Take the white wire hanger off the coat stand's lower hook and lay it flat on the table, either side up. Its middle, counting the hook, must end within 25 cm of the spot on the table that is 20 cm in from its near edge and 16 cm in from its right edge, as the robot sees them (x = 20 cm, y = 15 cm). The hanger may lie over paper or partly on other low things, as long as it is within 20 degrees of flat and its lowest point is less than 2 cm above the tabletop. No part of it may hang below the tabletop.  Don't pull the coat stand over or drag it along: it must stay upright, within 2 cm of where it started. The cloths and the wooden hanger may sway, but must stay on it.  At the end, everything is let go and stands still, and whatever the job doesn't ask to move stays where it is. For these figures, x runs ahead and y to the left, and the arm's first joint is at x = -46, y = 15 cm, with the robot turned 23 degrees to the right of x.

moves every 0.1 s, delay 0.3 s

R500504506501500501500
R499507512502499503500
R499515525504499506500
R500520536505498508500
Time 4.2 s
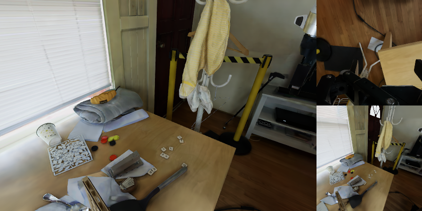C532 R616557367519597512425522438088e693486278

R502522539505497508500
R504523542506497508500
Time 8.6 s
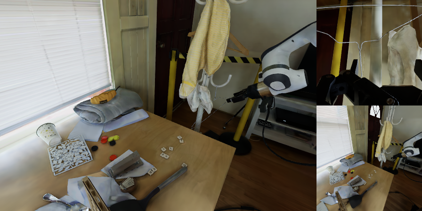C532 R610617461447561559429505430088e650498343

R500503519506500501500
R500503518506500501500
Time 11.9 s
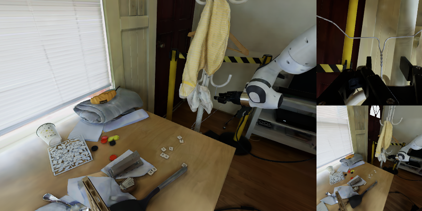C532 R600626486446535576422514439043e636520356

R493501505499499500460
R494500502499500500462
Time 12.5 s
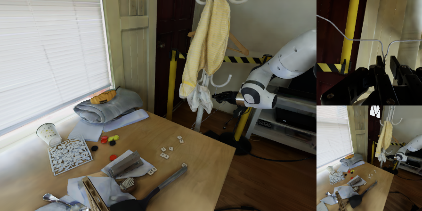C532 R599627489446534577423517439009e632524357

R497501500
hold
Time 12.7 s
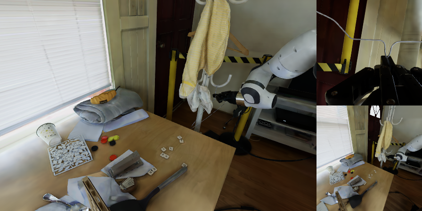C532 R598626489446534577423517439005e632524356

hold
R502501500
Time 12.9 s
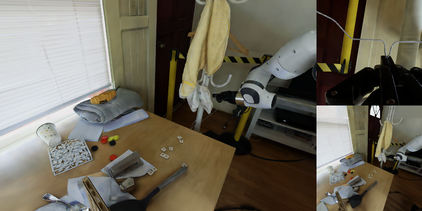C532 R597626489446534577423516438005e631525356

R502501500
R502501500
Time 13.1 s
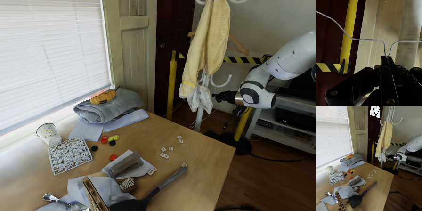C532 R597626489446534577423516438005e630525355

R502500499499496500496
R502499498499493500496
R502497496499486500496
R501495494500480501496
R502492492500476502496
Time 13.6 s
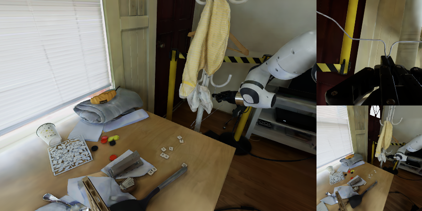C532 R597626489445535576424517437005e631525356

R502489489500474502496
R502484484499474502496
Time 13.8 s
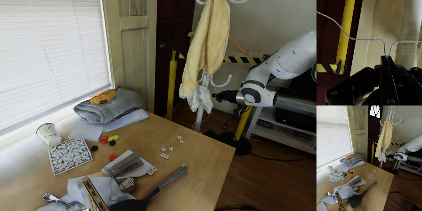C532 R597626489439536571429517431005e632525357

R501479480499475502496
R498475473499481502496
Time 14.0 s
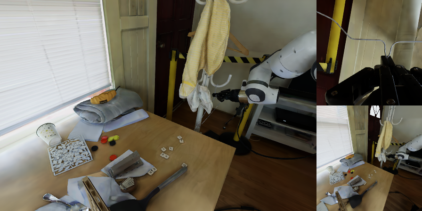C532 R598625489431535563438517423005e634525359

R496472468499487503496
R498470459499492503496
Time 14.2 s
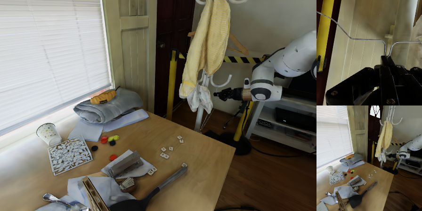C532 R599623488424536555448517416005e637525361

R501469449499494503496
R510462443499495503496
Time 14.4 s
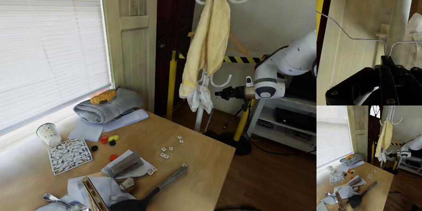C532 R600621487421536550454518413005e638524361

R516455439500496503496
R518445438501496503496
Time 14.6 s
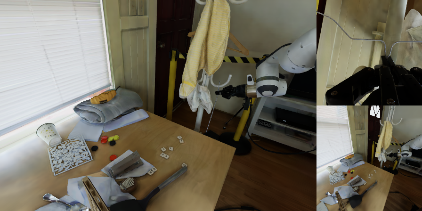C532 R600618484420537548455517412005e639520359

R512454447501496504496
R509451446501496504496
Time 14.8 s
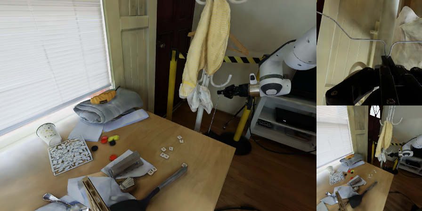C532 R602615479421538548455516412005e640515356

R506458450501496503496
R504462452501496502496
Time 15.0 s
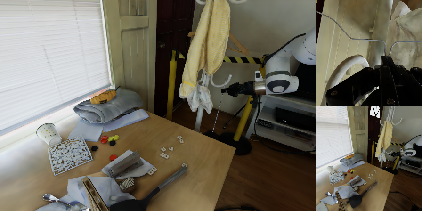C532 R605608474420537548455516412005e643509352

R501472460501496502496
R499482467501496502496
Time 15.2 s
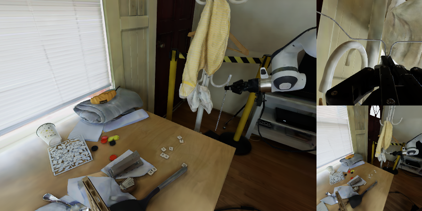C532 R607602470420536547455516412005e646503348

R498490473501496501496
R497495477501496501496
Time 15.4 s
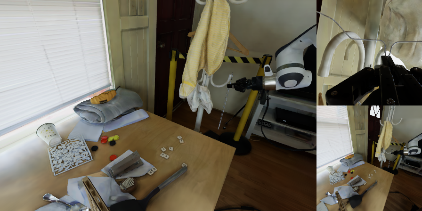C532 R608598467420536547455516412005e649499345

R496496479501496501496
R496496480501496501496
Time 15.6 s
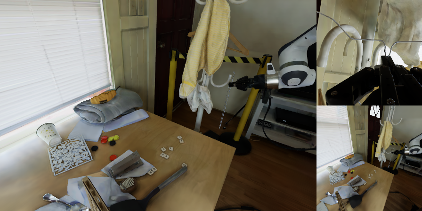C532 R608596466419535547455515412005e651498343

R496494483501497501496
R498493488
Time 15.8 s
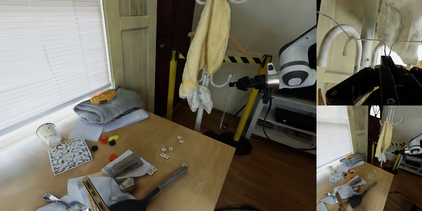C532 R608597465419536547455515412005e651497343

R499494493
R500496497
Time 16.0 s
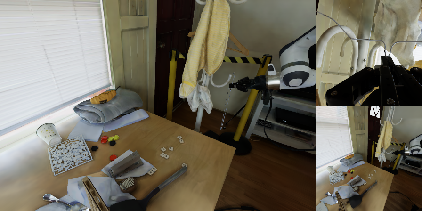C532 R607597462419536546457516411005e652496342

hold
R499502502
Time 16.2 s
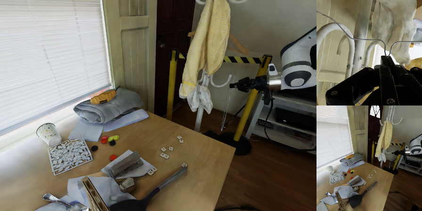C532 R607595460418535545458516411005e653495341

R499503503
R499503503
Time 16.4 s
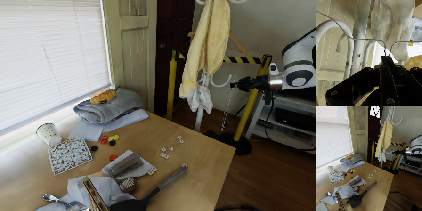C532 R607594460418534545458516411005e654494340

R500503503
R500503503
